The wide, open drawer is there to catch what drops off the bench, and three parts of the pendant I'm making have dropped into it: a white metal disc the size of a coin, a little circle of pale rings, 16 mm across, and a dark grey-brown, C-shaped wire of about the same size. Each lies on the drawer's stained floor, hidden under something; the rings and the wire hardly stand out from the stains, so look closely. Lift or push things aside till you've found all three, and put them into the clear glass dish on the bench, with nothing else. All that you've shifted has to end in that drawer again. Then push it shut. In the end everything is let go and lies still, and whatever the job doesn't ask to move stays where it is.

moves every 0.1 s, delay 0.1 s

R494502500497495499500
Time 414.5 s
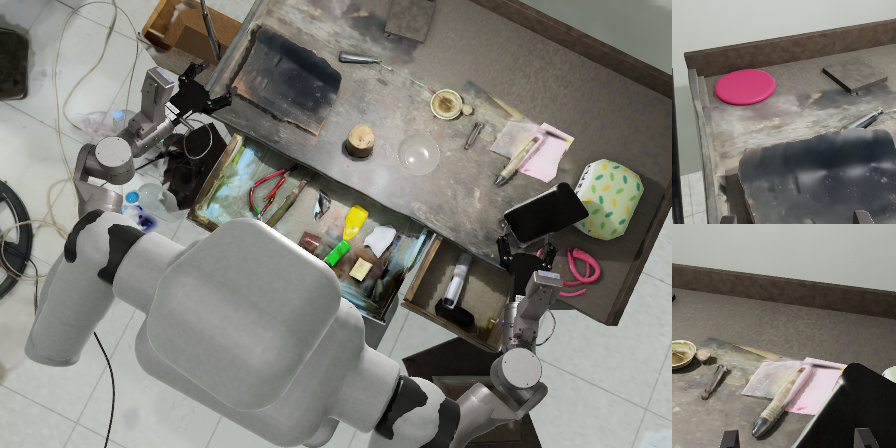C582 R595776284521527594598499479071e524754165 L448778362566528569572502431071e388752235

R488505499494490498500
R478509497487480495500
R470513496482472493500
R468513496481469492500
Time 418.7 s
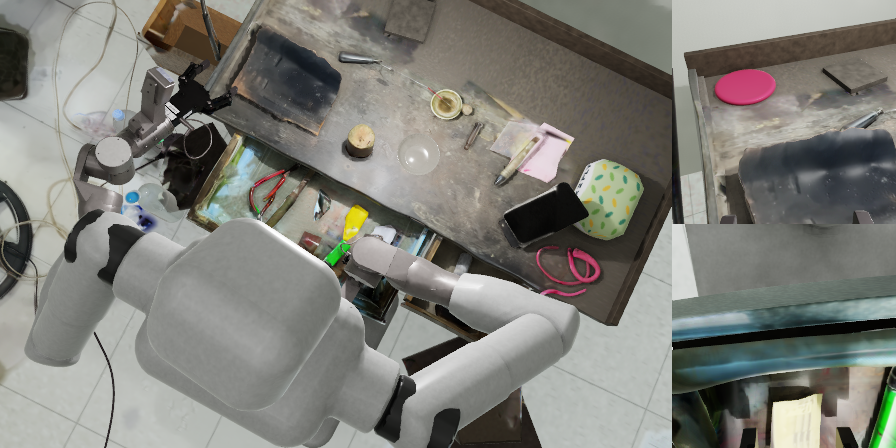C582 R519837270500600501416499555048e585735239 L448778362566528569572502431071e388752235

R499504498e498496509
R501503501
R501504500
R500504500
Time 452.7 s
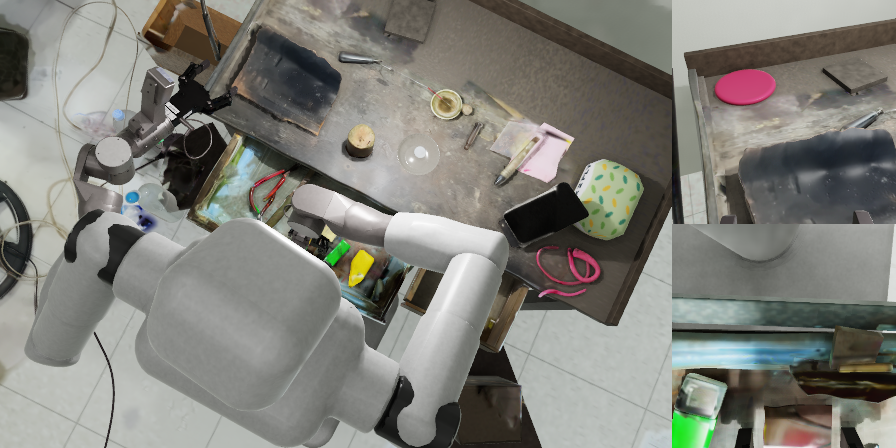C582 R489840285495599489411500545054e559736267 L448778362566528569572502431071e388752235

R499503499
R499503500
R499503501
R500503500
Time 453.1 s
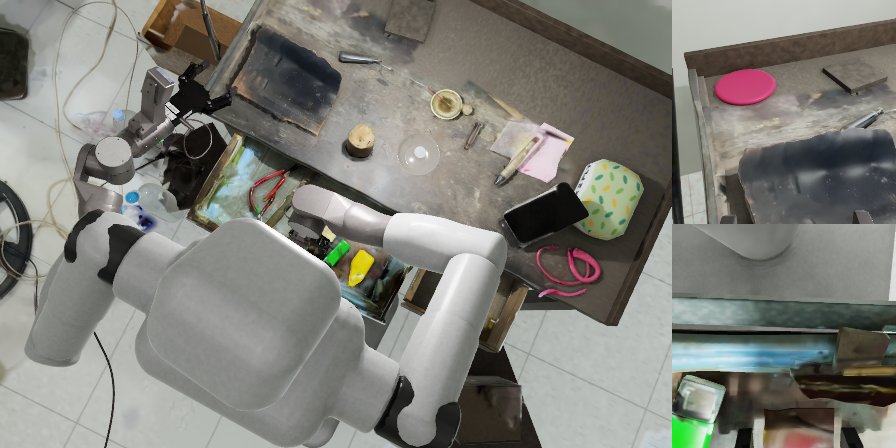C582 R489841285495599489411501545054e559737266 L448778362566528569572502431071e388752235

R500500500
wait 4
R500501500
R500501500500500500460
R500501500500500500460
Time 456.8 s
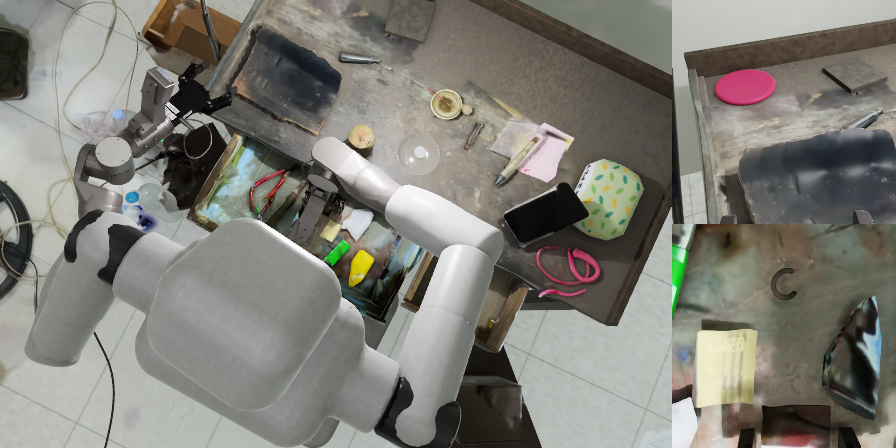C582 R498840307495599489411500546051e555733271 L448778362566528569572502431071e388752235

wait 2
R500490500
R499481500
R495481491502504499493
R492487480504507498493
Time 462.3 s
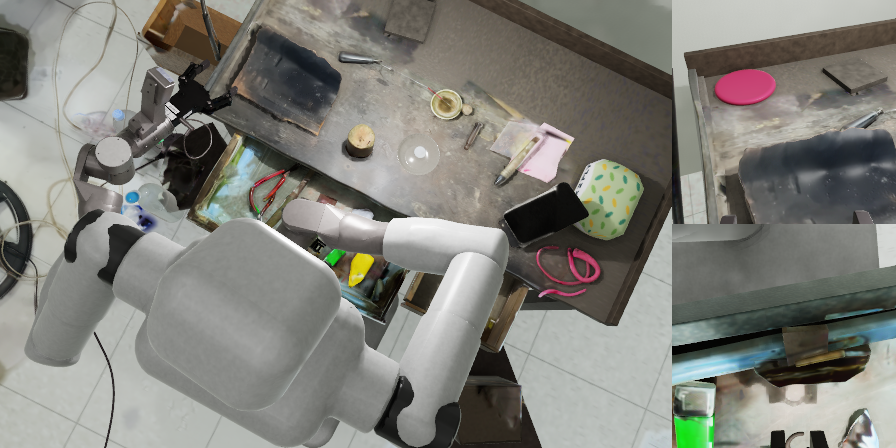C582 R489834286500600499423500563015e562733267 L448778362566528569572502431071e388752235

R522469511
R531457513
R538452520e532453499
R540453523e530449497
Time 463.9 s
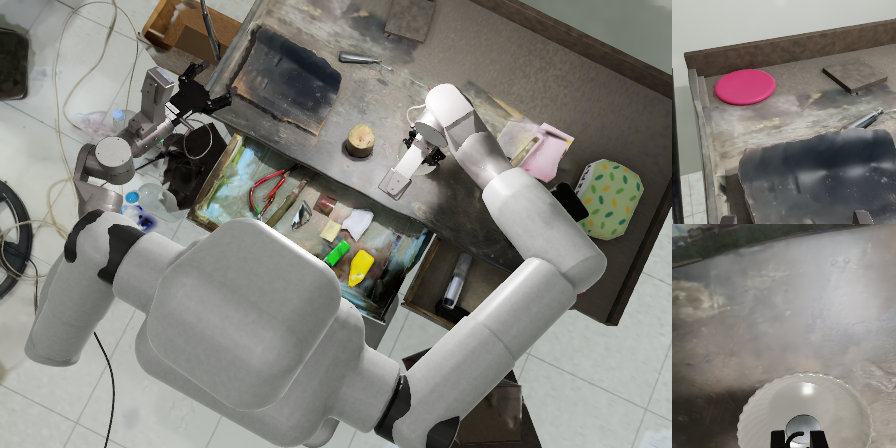C582 R550806328500600500423500564015e581705262 L448778362566528569572502431071e388752235

R498501500
R498501500
R498501500
R498501500
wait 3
R500510499
R500521499
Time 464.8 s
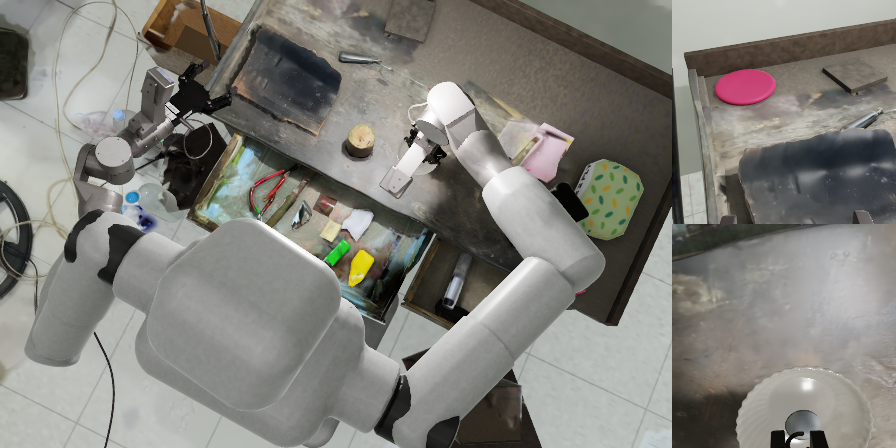C582 R549807329500600501423499563015e580706263 L448778362566528569572502431071e388752235

R501523497
R501519497
R501511499500500500514
R500505499500500500508
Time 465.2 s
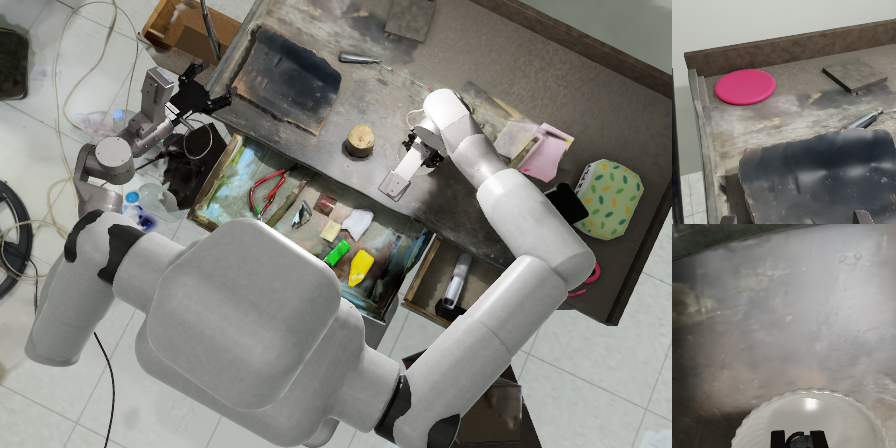C582 R549815328500600500423499563017e579709264 L448778362566528569572502431071e388752235

R501501499500500499505
hold
hold
hold
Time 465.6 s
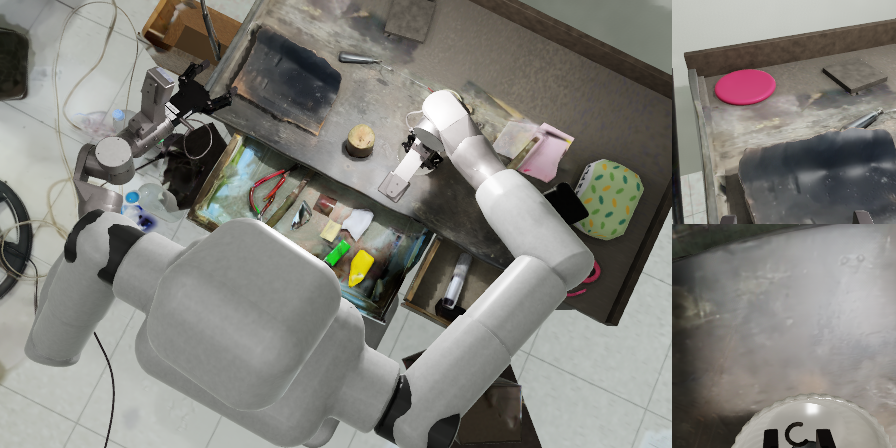C582 R549815328500600500423500563023e579709263 L448778362566528569572502431071e388752235

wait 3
R500489501
R500478501
R493473494
R485475485
R470488468500501501505
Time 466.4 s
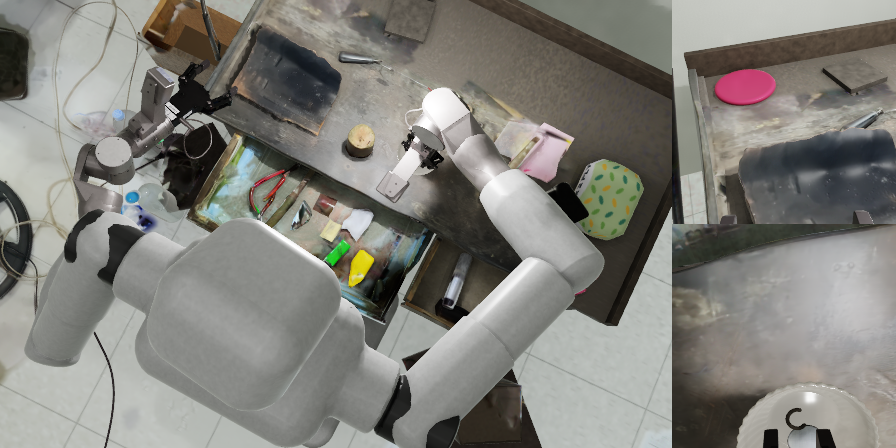C582 R546806324501600500423501564023e581706262 L448778362566528569572502431071e388752235

R460499457500501501505
R454505449499500501507
R453507447499500501505
R453510447499500501507
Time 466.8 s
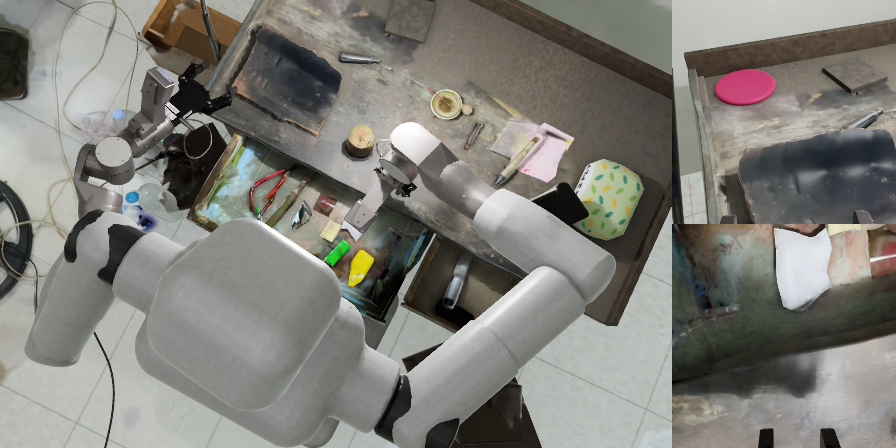C582 R529807307501600501425500566030e583705259 L448778362566528569572502431071e388752235

R454512447499500501505e492508508
R456525451496500503505e489516510
R460536454493500506500
R467548460491501508500
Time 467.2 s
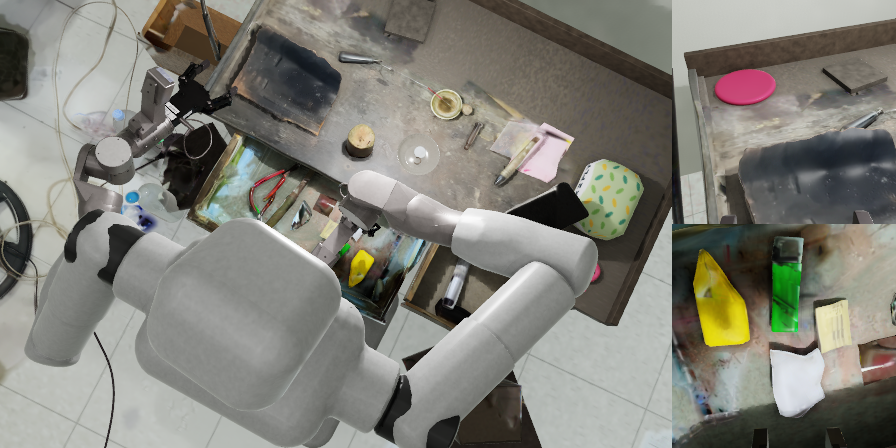C582 R512816288496600497425499567036e580712261 L448778362566528569572502431071e388752235

R472554466490502508500
R481543475492502506500
R487530482494502504500
R494514492497501502500
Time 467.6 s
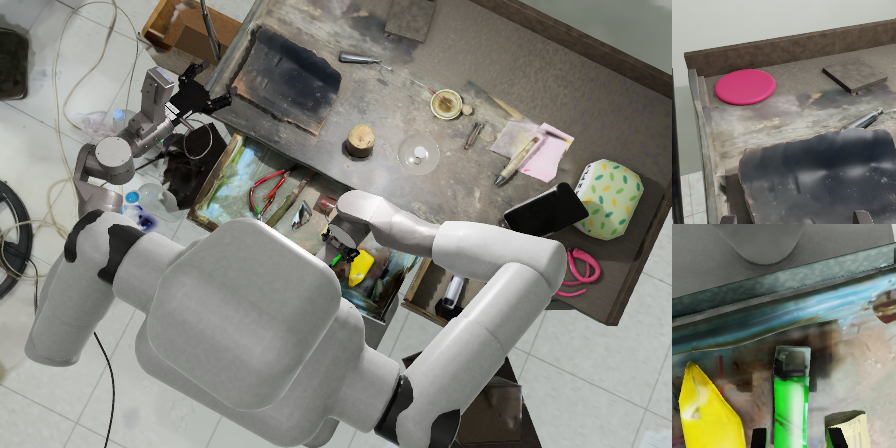C582 R504832278487598487427500568037e576723261 L448778362566528569572502431071e388752235

R497505496
hold
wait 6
R500503500
R500506500
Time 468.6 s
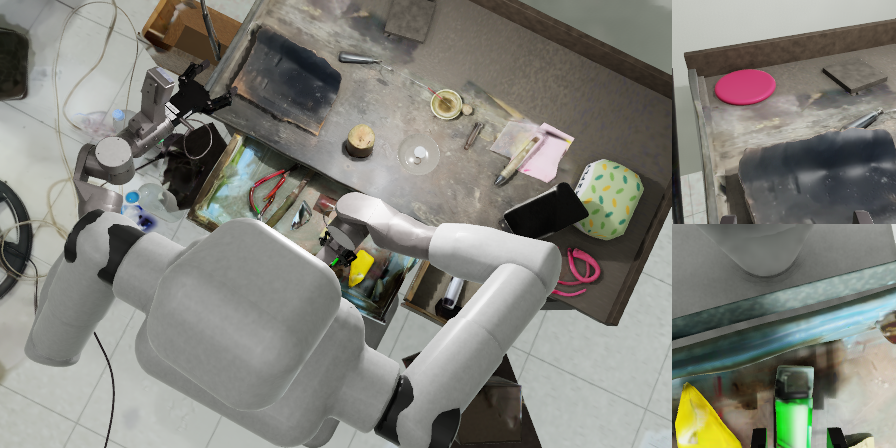C582 R503834278487598486427500569037e575726261 L448778362566528569572502431071e388752235

R500507500
R500507499
R500507499
R501507499
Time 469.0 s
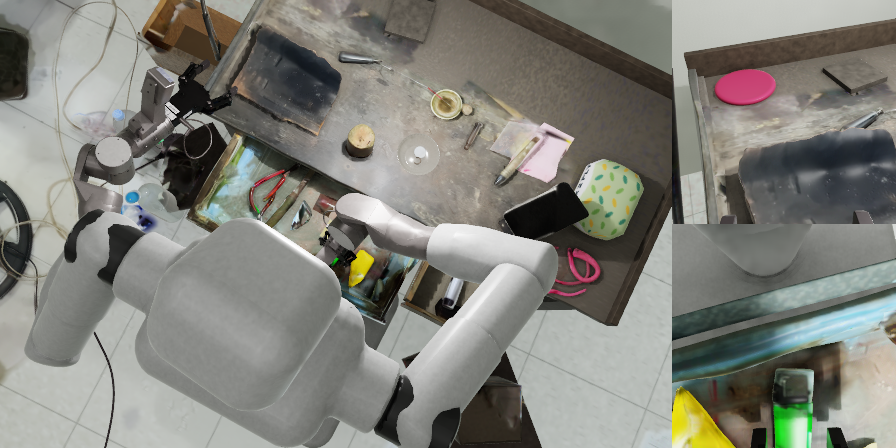C582 R503837278487598486427500569037e574727261 L448778362566528569572502431071e388752235

R501507500
R500508500
R500507499
R500504499
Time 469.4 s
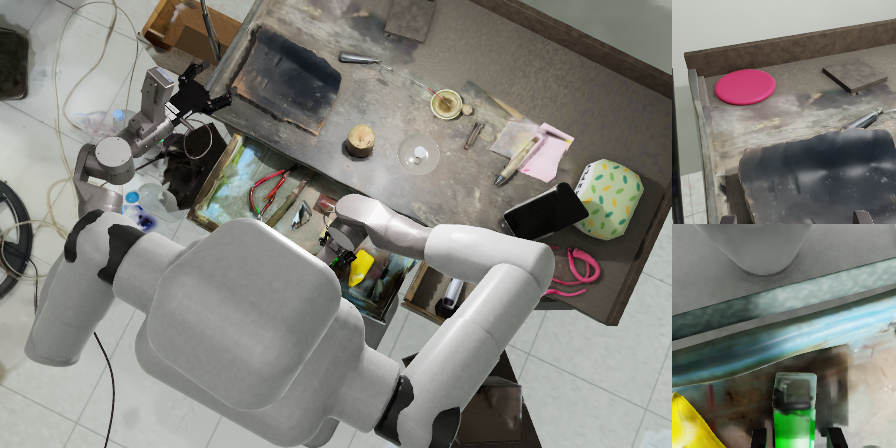C582 R503839278487598486427500569037e574728261 L448778362566528569572502431071e388752235

hold
R500502500
R500503500
R501503499
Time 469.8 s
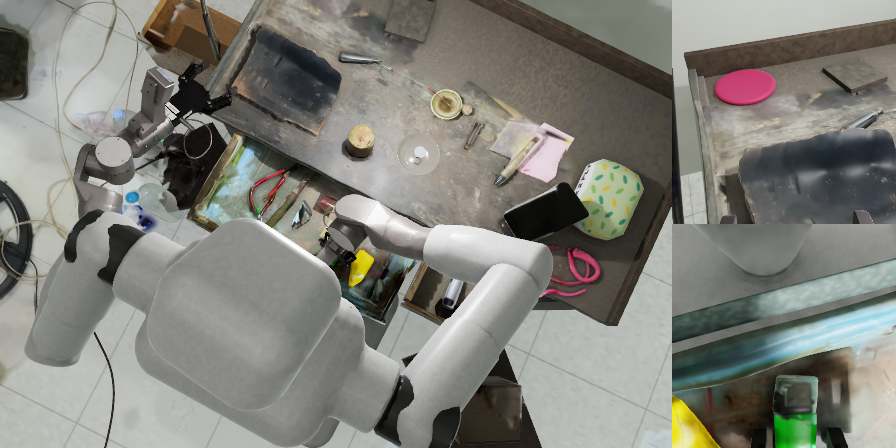C582 R503840278487598486427500569037e573729261 L448778362566528569572502431071e388752235

R501503499
R501503500
R500503500
R500500500
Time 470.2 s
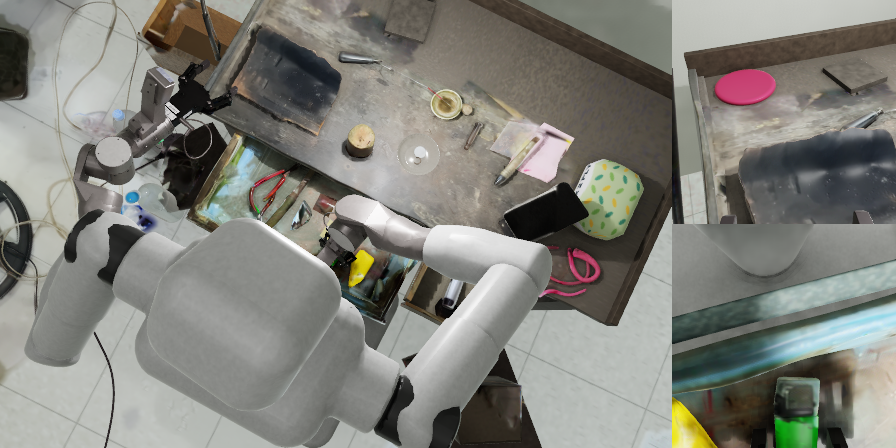C582 R503841278487598486427500568036e573729261 L448778362566528569572502431071e388752235

hold
R500499500
hold
R501501500
R501502500
R500502500500500500463
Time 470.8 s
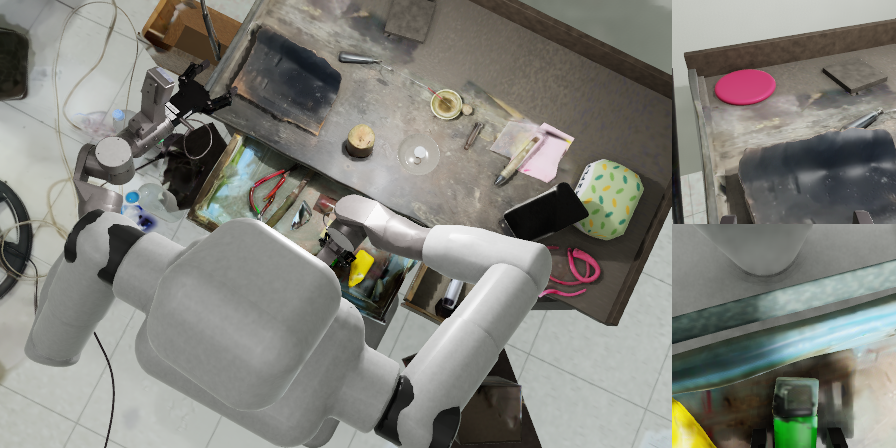C582 R503841278487598486427500569037e573729261 L448778362566528569572502431071e388752235

R500501500500500500463
R501501499500500500476
R501501499500500500476
R501501499500500500476
R501485499
R501470499
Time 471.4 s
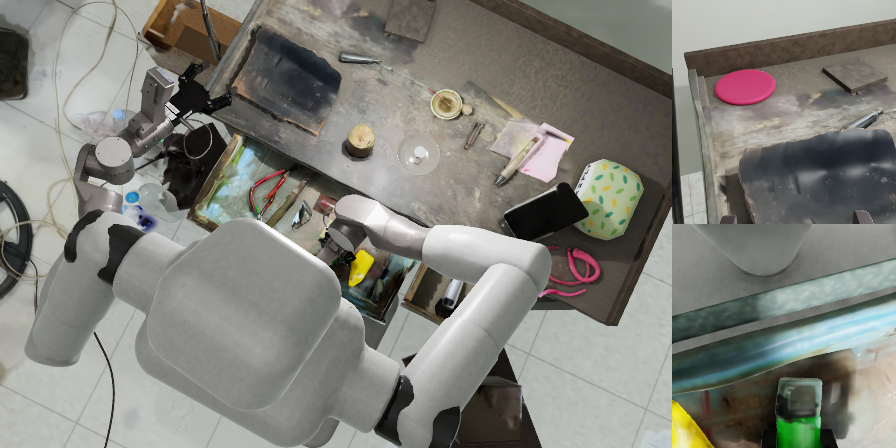C582 R503840277487598485427500569025e574728261 L448778362566528569572502431071e388752235

R500477503
R501491504
R502499501
R501499502
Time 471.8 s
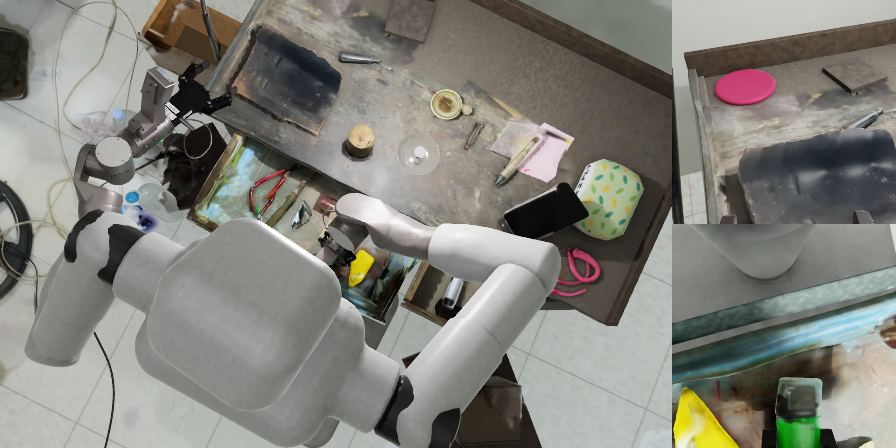C582 R503834277486598486427500569025e575726261 L448778362566528569572502431071e388752235

R501499502
R501499501
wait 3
R493499505500497500490
R485499510500495500490
R470498520500491500490
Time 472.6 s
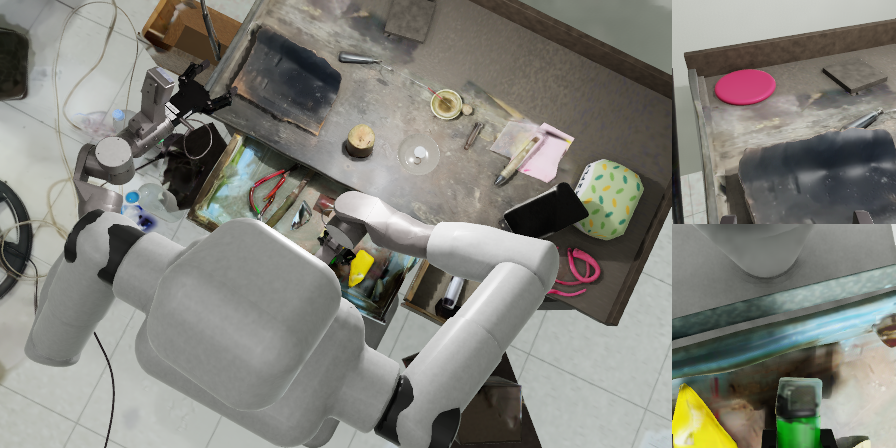C582 R501833279487598486425500566025e572726264 L448778362566528569572502431071e388752235

R460499526500488500490
R466508521501491501490
R479517511501495500490e476520504
R492519502e487520496
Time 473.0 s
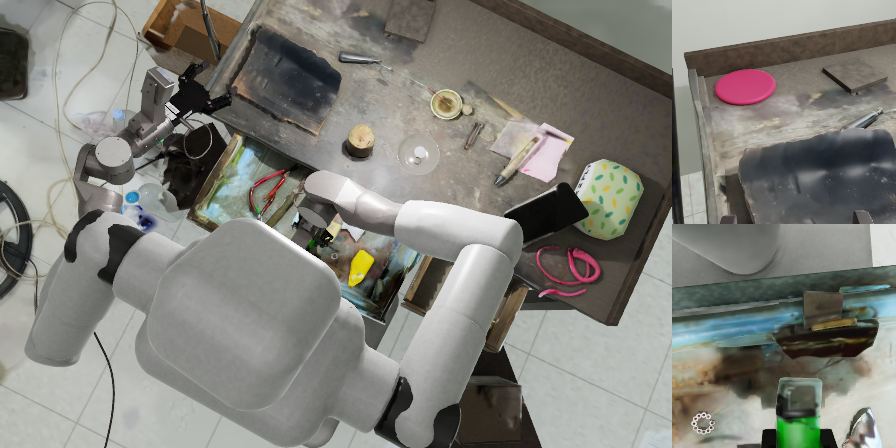C582 R490836288490598485417500556025e561729270 L448778362566528569572502431071e388752235

R494516497
R497509498499500501514
R498504498499500501508
R499502499500500500506
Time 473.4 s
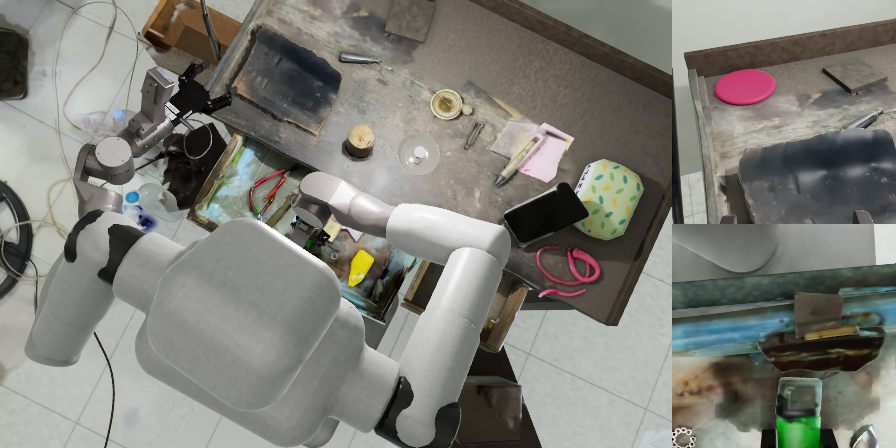C582 R488840288489598484417500556033e559733269 L448778362566528569572502431071e388752235

R499501499
R499501499
R499501498
R499501498
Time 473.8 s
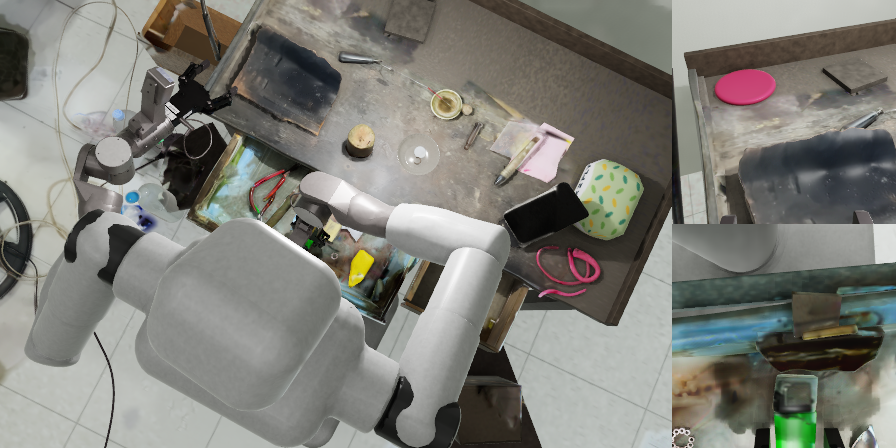C582 R488840288489598485417500556033e559733269 L448778362566528569572502431071e388752235

hold
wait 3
R500490500
R500479500
R509480498502507498500
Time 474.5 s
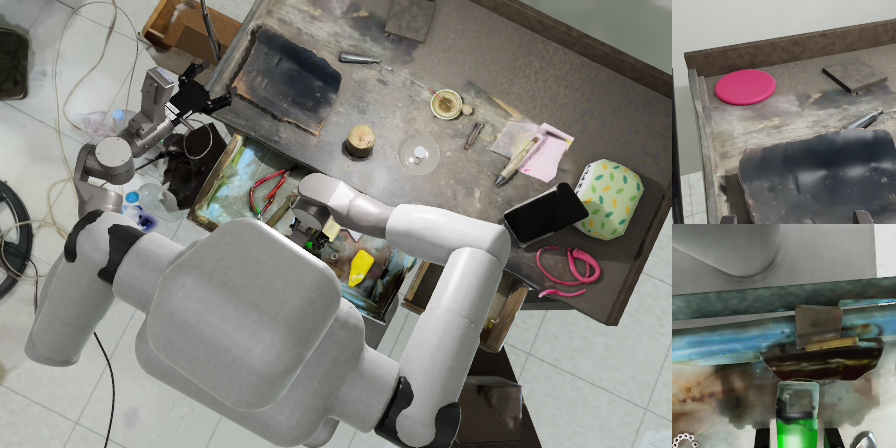C582 R488837286489598484417500556033e561732268 L448778362566528569572502431071e388752235

R517487494504514496500
R529498483506523493492
R537505478509530491492
R530507476506524493493
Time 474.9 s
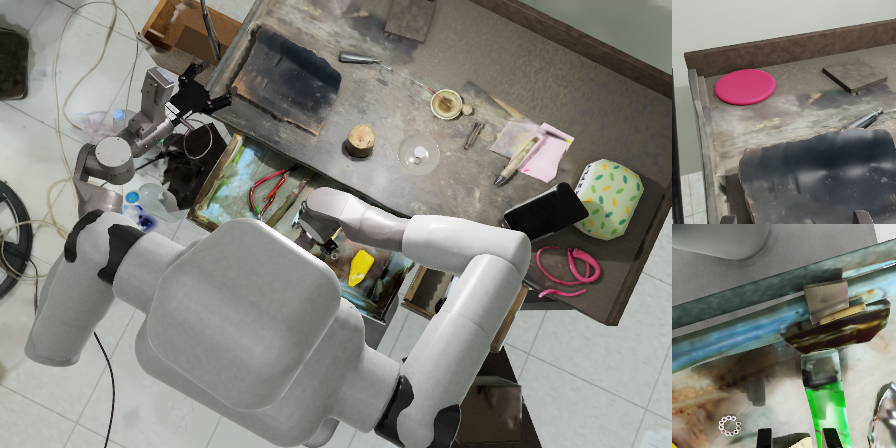C582 R499835283497600498440500580026e568731264 L448778362566528569572502431071e388752235

R519505480503516496500
R509502492501508498500
R503502496
Re501504496
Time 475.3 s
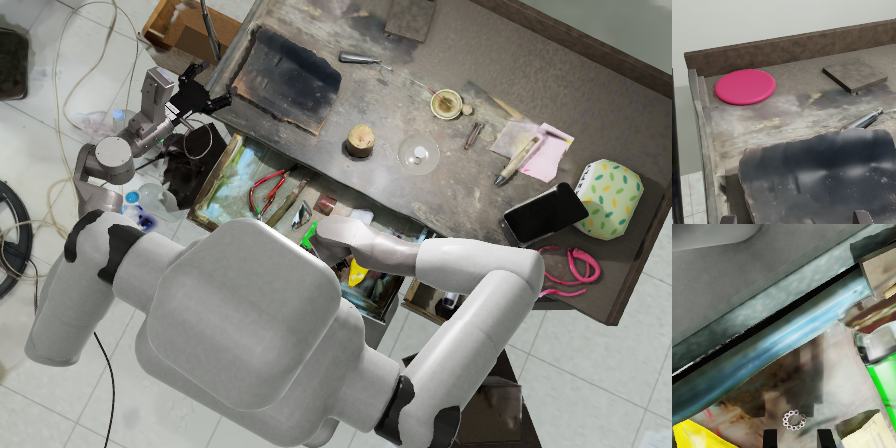C582 R503836278500600500451500587024e573734258 L448778362566528569572502431071e388752235

Re501503496
hold
hold
hold
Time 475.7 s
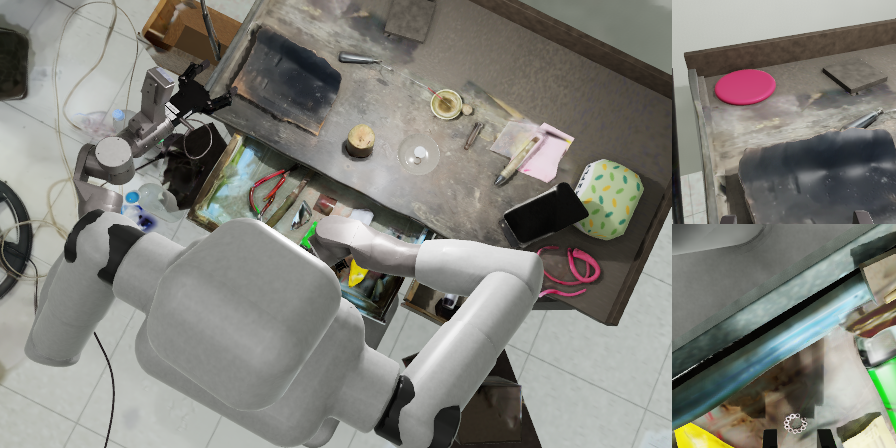C582 R503836278500600500451500587024e573734258 L448778362566528569572502431071e388752235

hold
R501502501
R500505501
R499506500
R498507498
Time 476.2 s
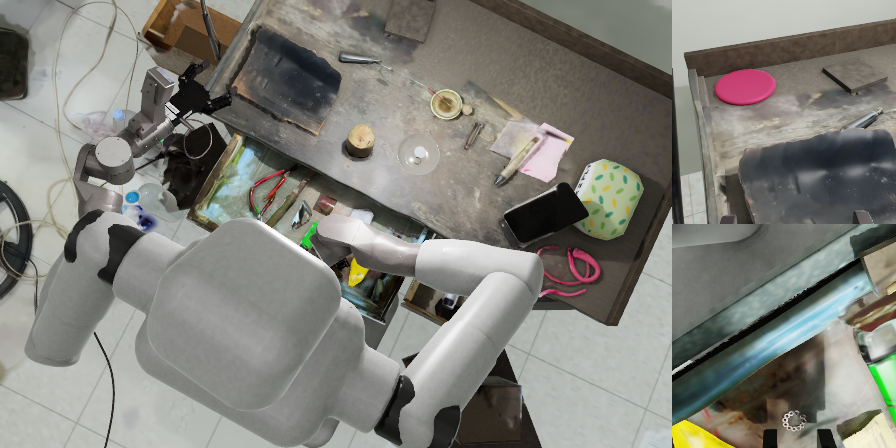C582 R504838279500600500452500588024e572735257 L448778362566528569572502431071e388752235

R498508498
R499507498
R499505498
R498504498
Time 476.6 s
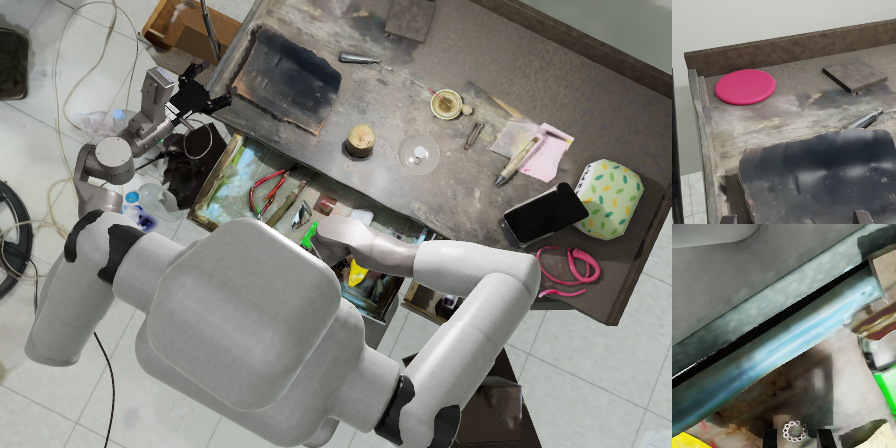C582 R504840278500600500452500588024e572736257 L448778362566528569572502431071e388752235

R498504499
R498504499
R499503499
R498503498
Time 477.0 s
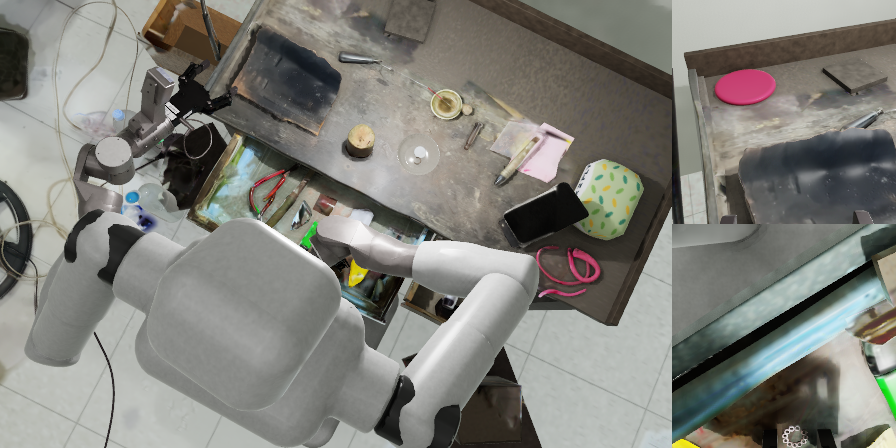C582 R504841278500600500452500588024e571737257 L448778362566528569572502431071e388752235

R498503498
R498503498
R500500500
hold
R500499500
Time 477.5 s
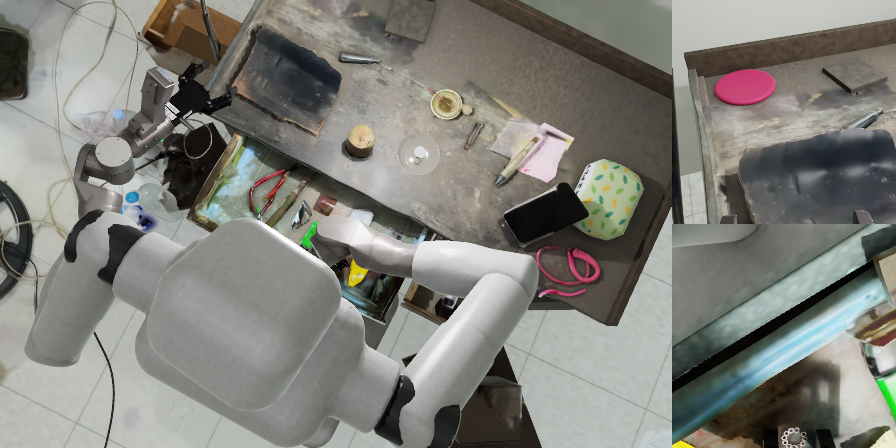C582 R504841279500600500451500587023e571737257 L448778362566528569572502431071e388752235

hold
R500501500
R500502499
R500501499500500500485
R500501499500500500485
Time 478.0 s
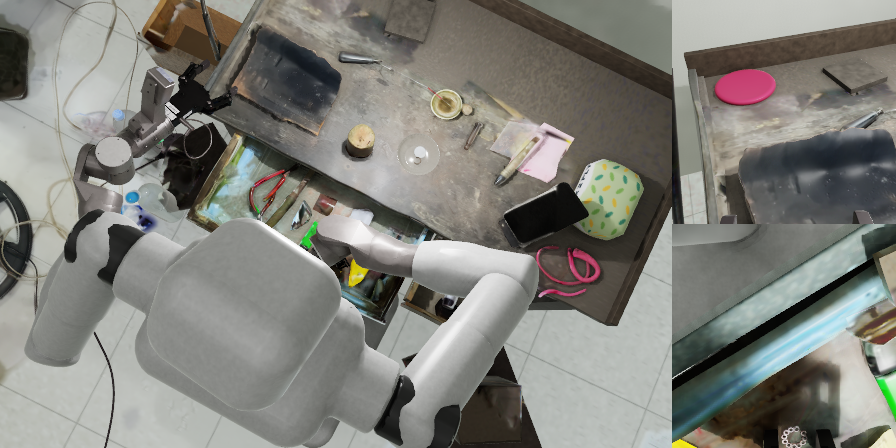C582 R504841279500600500452500587018e571737257 L448778362566528569572502431071e388752235

R500501499500500500491
R500501499500500500494
R500501499500500500494
R499501499500500500494
R499486499
R500471499
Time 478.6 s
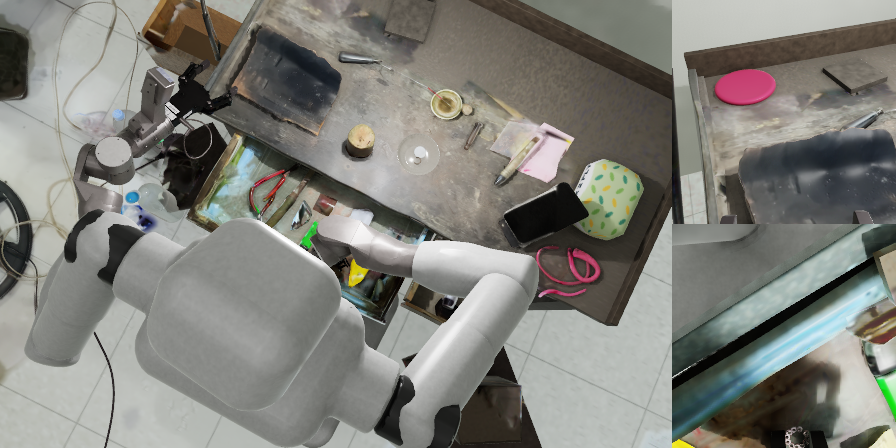C582 R504840278501600500452501588015e572736257 L448778362566528569572502431071e388752235

R499476502
R500491504
R500498501
hold
